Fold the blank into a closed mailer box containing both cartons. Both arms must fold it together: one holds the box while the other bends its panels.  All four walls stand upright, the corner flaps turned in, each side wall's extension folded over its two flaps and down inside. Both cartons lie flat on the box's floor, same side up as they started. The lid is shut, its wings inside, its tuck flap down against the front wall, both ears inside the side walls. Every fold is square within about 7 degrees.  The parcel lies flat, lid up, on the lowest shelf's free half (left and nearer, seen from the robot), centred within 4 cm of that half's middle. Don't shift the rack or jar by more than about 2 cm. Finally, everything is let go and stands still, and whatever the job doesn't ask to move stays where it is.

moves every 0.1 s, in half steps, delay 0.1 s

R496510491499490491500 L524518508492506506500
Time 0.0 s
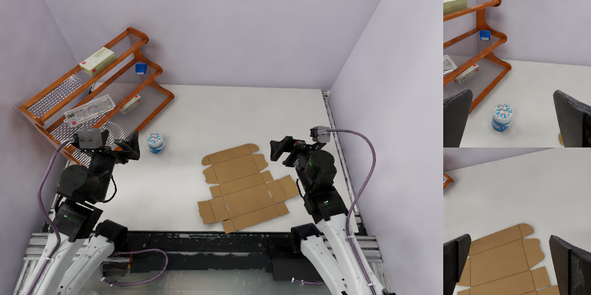C559 R562681361484518597595531510088 L439658353509486599598482488087

R492518481497480485500 L546538515482512512500
R492522477497476481500 L555544518478512514500
R491524472496470476495 L558550522474512519500
R486526468497466473495 L554544520477510520500
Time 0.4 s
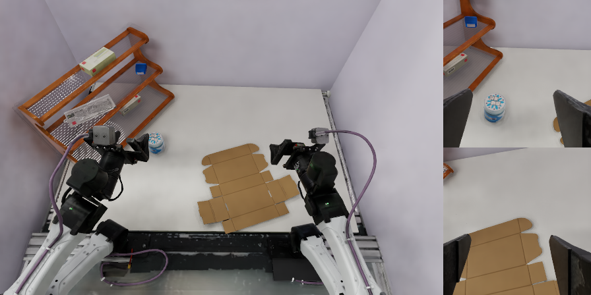C559 R561683360479520596595527515087 L447664356517496598597485482087

R486528471497466473500 L543528515482508517500
R483530468497464473500 L548522514484510515500
R482530466497462471500 L552520516484512515500
R485526469498466475500 L549514516486512514500
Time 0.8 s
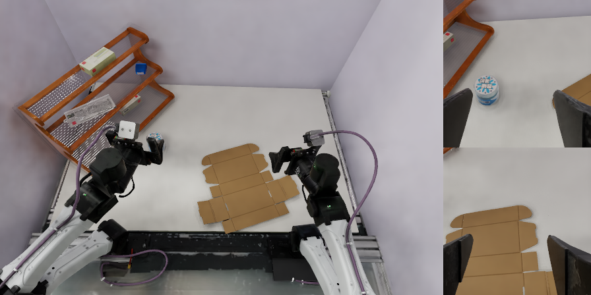C559 R560687356468525591595517528083 L456674359523512596597492477087

R483528468498464472494 L554520517484514515494
R484528465498462472494 L557524517482514517494
R486526468498466475500 L555518514484514513500
R485526467500464474500 L560516515484516513500
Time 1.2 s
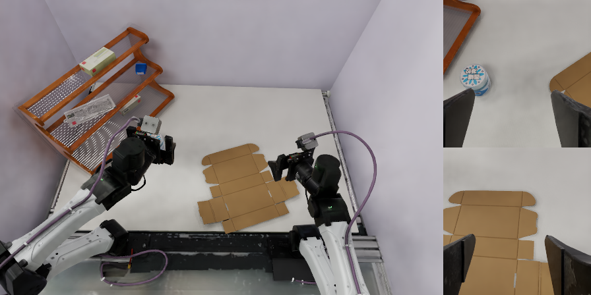C559 R559692352459532585591507541078 L465682362528528592596499472082

R484524465498462472500 L563518516483516511500
R486520468501464476500 L559514516485516510500
R487520466500464474495 L565522515481518510500
R487518466500462474495 L569524514479520512500
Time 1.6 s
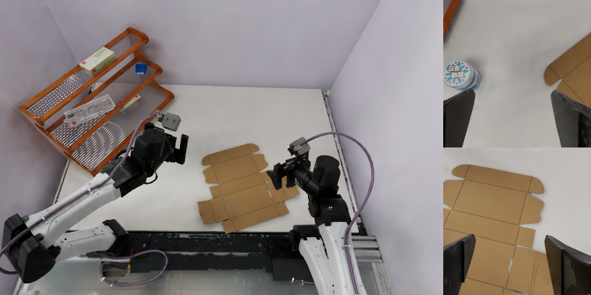C559 R557697347450539578584498554077 L473689365529541586594504466082

R486512468501466476500 L567516513481520508500
R486510468501464476500 L571524513479520509500
R486506468502462474500 L570528511478520510500
R487502473503464479500 L567520511479520509500
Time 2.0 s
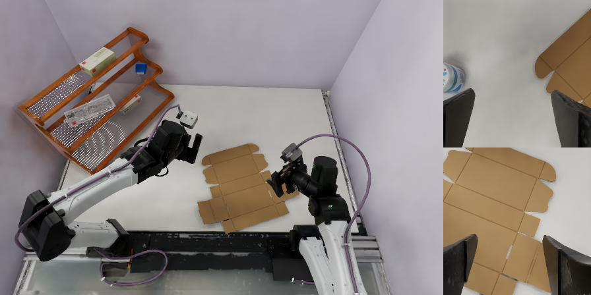C559 R556702343445548569575491566073 L482696368531554578591507459082

R485504469502462477494 L570526511478522510494
R483506468502460477494 L570528511476522511494
R483502471503464479500 L564524510481520510500
R483504468503462479500 L569528510477522513500
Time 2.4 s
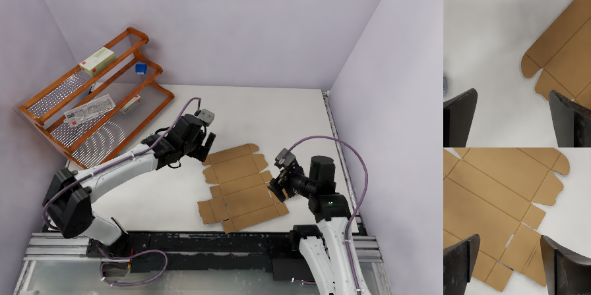C559 R556706339442556559563485576068 L492703372533566568587507451077

R482508466502460477500 L569534507476522514500
R485504469503464479500 L563526508477520513500
R486506468502464477495 L565532507476522514500
R492508469501464476495 L564536503474524515500
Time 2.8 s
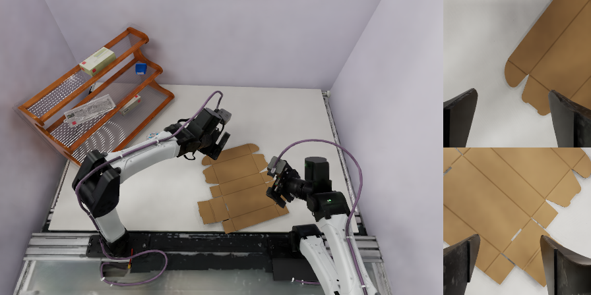C559 R553709335439563548548481586067 L502711375532576557583507444076

R495506474502468477500 L560528503474522512500
R494508473501468476500 L562534502473522513495
R493512471502466474500 L559538499471524517495
R494508473502468477500 L555532500474522515500
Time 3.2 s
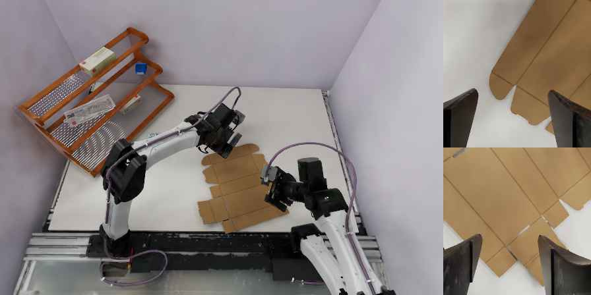C559 R552713330439570537532478592063 L512718379530584545578506437074

R498510475501468476494 L557538496471522517500
R498512475500470474494 L553542489467524519500
R496510476501470476500 L549534491471522517500
R496512472500466474500 L524522482476518514500
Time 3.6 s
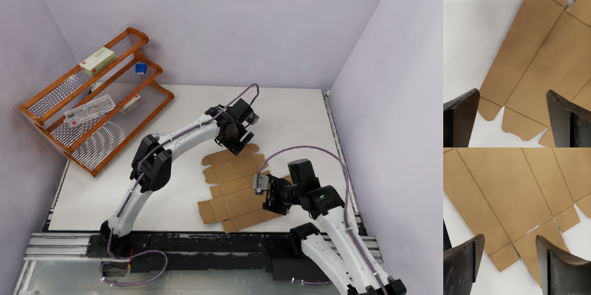C559 R551717326443578526514477596058 L523725383527590534572504431072

R497516471500466471500 L495510467481512510500
R498518468499462469495 L483492468486508507500
R499518469498466472495 L492480477493506500500
R503514476501472476500 L498478482494506499500
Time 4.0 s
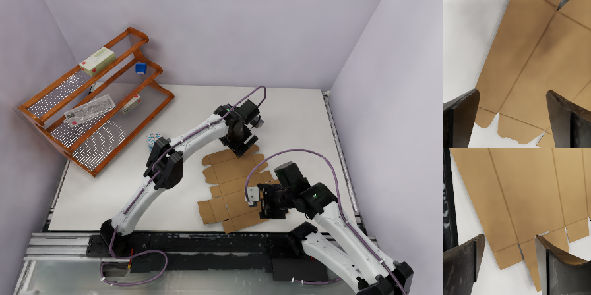C559 R549720321449585515493479597055 L524730382522594525569503428072

R504506485501482483500 L501478487498506497500
R503506486500484486500 L501478490498506497500
R503506486498484487500 L504478495
R502508484497482485500 L503478498
